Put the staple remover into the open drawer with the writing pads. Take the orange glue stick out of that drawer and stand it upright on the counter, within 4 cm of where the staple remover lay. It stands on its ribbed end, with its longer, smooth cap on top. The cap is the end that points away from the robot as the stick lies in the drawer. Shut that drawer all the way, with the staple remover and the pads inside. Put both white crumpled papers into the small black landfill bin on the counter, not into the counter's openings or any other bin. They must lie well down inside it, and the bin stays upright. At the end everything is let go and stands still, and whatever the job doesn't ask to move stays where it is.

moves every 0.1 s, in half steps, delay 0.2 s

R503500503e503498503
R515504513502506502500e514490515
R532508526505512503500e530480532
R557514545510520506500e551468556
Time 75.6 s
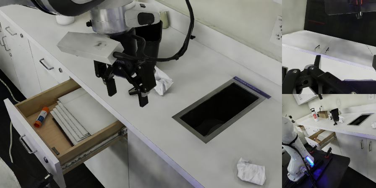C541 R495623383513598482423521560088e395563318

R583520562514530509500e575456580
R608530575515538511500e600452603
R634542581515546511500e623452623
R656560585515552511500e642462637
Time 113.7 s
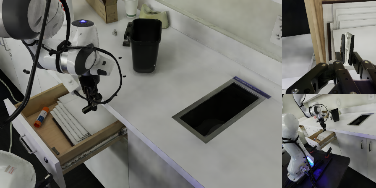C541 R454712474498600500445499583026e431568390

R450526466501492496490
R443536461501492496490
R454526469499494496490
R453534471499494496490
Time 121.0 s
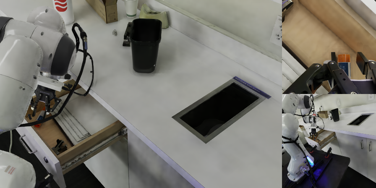C541 R396738486469582451405474517041e433612423

hold
hold
hold
hold
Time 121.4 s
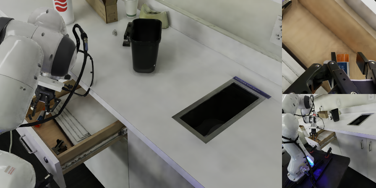C541 R396738486469582451405474517041e434613423

R497520505500498498500
R491540514500496498500
R488558519
R486568521
R495554515499494496494
R503536512501494496494
R510518508501494496494
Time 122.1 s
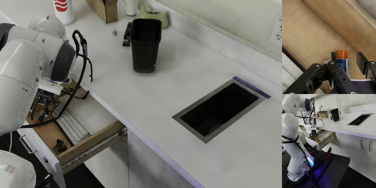C541 R393744488467581451405472517040e432618425

R514508507501494494500
R515504505501494494500
R513504503501496494500
R510506500501496494500
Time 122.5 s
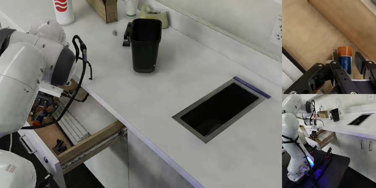C541 R392747489467581451406472517034e431622426

R506506499
R503504497
R502502500
R502500500500500500466
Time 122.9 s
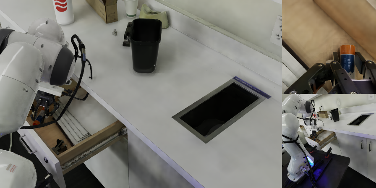C541 R393747489470582451405474514034e431622426

R502500500500502500466
R500500500500502500469
R500500500500502500474
R500500500500502500474
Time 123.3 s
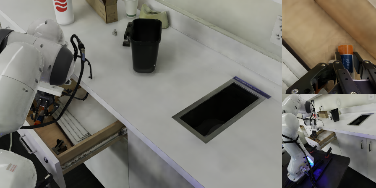C541 R393747489471582451404474514027e430622426

R500500500500502500474
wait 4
R504466499500506492490
R510432500501510484490
R531406500501516469490
R550386493503518458490
R568386485504520450490
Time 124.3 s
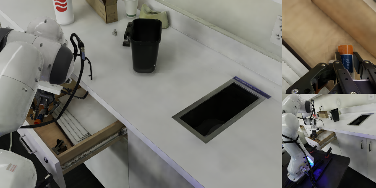C541 R394745491471583452404478518026e430619425

R577392479503522448490
R587404475505524448490
R591414474507526447490
R597422475509526449490
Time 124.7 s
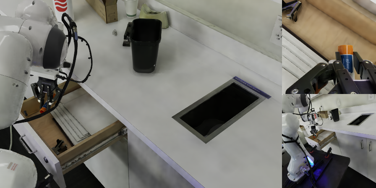C541 R404730493485589456404498529026e428606422

R597428477511526448490
R594434480514526452490
R586440483517524455490
R564454484515518466490
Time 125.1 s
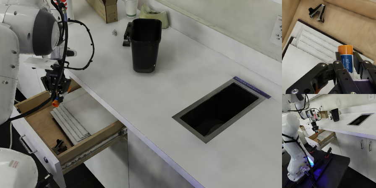C541 R419720492503591460412521543026e425595417

R564456484515518466490
R568456485517520466490
R556464486514516470490
R559462487516516470490
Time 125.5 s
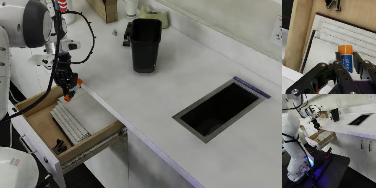C541 R431713492516592464424535555026e423589413

R565460490518518468490
R553466491516514472490
R557464490518514471490
R564462492522518469490
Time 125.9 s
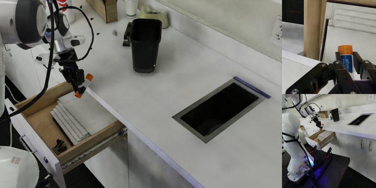C541 R442708492528591468436542564026e422585410

R549470491517514474490
R555470490521514473490
R562470493524516468490
R547476492519512475490
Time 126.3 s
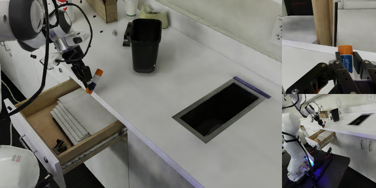C541 R453704493539588472450545574026e421583408

R551476491521514475490
R558474496525516472490
R571474497530518467490
R577476498531518465490
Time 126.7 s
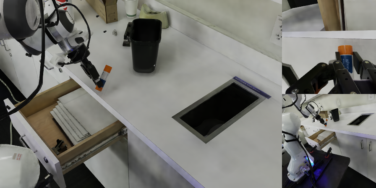C541 R463700493550584477464544582026e420581407

R575480498533518464490
R574484500535518464490
R570492501537516465490
R568502504537516465490
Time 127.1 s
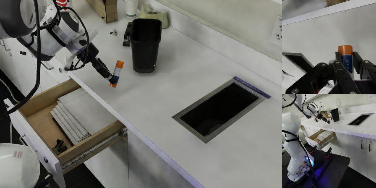C541 R477696494564575483482536592026e419581407

R562516503536514468490
R552524505533512472490
R538528504526508478490
R521532504521504483490
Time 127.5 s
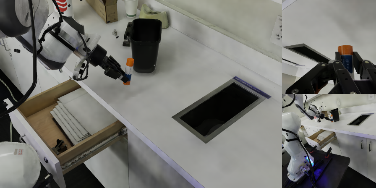C541 R489695495576564489498520598026e417582408

R511534504518502488490
R505534505514500491490
R503532503510500492490
R503528503509498494490
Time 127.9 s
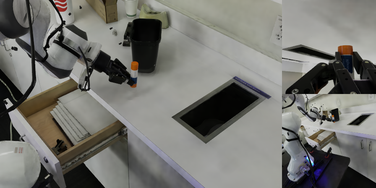C541 R494698495581557492504508600026e415586411

R501526506507498494490
R503526505507498494490
R504524507507498494490
R500520508505496497490
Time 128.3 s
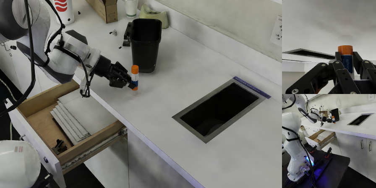C541 R495701495584554493506503600026e414588413

R498516509
R497512507
R497508507
R495508505
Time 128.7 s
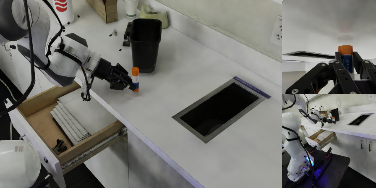C541 R495703495585552494507500600026e413590414

R497508503
R496506501
R498504498
hold
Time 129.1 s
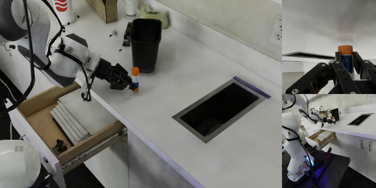C541 R495704496585553495505500600026e413590414

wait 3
R499508496
R499518496
R499522496
R500524498
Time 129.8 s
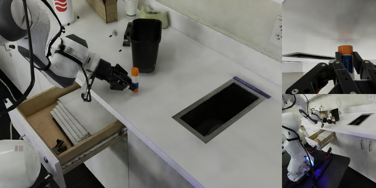C541 R495705496585553496505500600026e413591415

R500516500500502500540
R500508502500502500540
R500506502500502500540
R500506502500502500531
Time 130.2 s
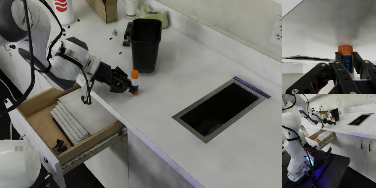C541 R495707496585553496505501600031e413592415

R500504502500502500522
R501504504502502500512
R501504504
R501502504
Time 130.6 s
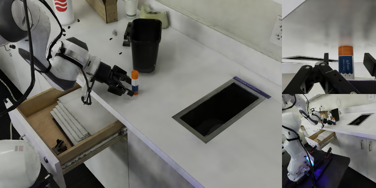C541 R495707495585553496505501600065e413592415

hold
hold
hold
hold
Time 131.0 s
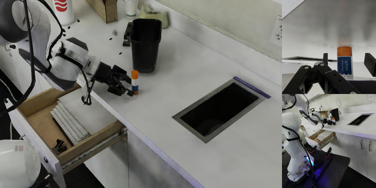C541 R495708496585552496505500600066e413593416

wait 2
R469478499
R437456501498500502500
R410448491495498513500
R395446478491494524500
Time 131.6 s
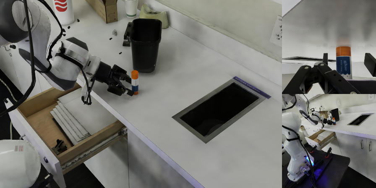C541 R494707497585553496505500600066e412592415

R402450464486492530500
R408460442483490534491
R411470429483488536491
R412480423484488538493
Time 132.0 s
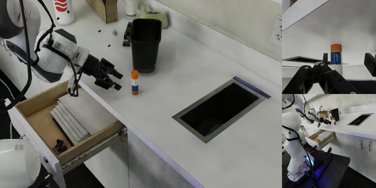C541 R481702498580560497503501600065e411586411

R409490419486486540493
R409496419487484542493
R409498419489482541494
R408500418489482541492
